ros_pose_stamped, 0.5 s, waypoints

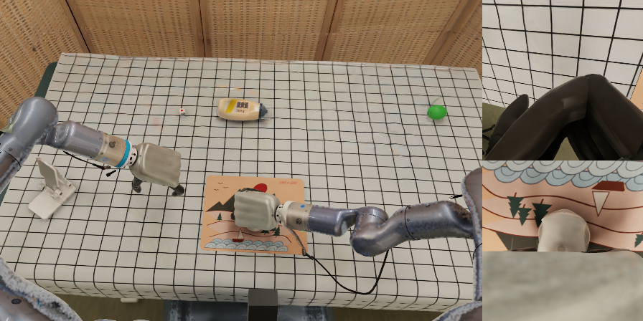R 345 2 31, 26 -9 -96, -2 99 -10, 56, tips -17 91 124, -32 137 142, -36 80 97, -44 81 71, -62 81 66. L 352 233 111, -17 25 -95, 1 -97 -26, 70, tips 3 83 133, 18 141 147, 22 76 85, 36 79 70, 53 80 66. Camera -5 27 871, 51 2 -86, 4 -100 0
right_pose: {position: {x: 0.3454, y: 0.0021, z: 0.0310}, orientation: {x: -0.017, y: 0.990, z: -0.049, w: 0.131}}
right_gripper: {position: 0.0560}
right_thumb: {thumb_x: -0.0168, thumb_y: 0.0911, thumb_z: 0.1237}
right_index: {index_x: -0.0319, index_y: 0.1369, index_z: 0.1416}
right_middle: {middle_x: -0.0360, middle_y: 0.0797, middle_z: 0.0970}
right_ring: {ring_x: -0.0438, ring_y: 0.0811, ring_z: 0.0713}
right_little: {little_x: -0.0620, little_y: 0.0814, little_z: 0.0661}
left_pose: {position: {x: 0.3518, y: 0.2328, z: 0.1109}, orientation: {x: -0.988, y: -0.016, z: 0.084, w: 0.130}}
left_gripper: {position: 0.0704}
left_thumb: {thumb_x: 0.0029, thumb_y: 0.0834, thumb_z: 0.1332}
left_index: {index_x: 0.0182, index_y: 0.1408, index_z: 0.1474}
left_middle: {middle_x: 0.0220, middle_y: 0.0764, middle_z: 0.0847}
left_ring: {ring_x: 0.0357, ring_y: 0.0795, ring_z: 0.0704}
left_little: {little_x: 0.0534, little_y: 0.0797, little_z: 0.0658}

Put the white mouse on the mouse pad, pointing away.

right_pose: {position: {x: 0.3439, y: 0.0032, z: 0.0224}, orientation: {x: -0.019, y: 0.990, z: -0.049, w: 0.131}}
right_gripper: {position: 0.0110}
right_thumb: {thumb_x: -0.0168, thumb_y: 0.0910, thumb_z: 0.1238}
right_index: {index_x: -0.0319, index_y: 0.1368, index_z: 0.1416}
left_pose: {position: {x: 0.3520, y: 0.2328, z: 0.1109}, orientation: {x: -0.988, y: -0.015, z: 0.083, w: 0.131}}
left_gripper: {position: 0.0765}
left_thumb: {thumb_x: 0.0029, thumb_y: 0.0835, thumb_z: 0.1331}
left_index: {index_x: 0.0183, index_y: 0.1404, index_z: 0.1474}
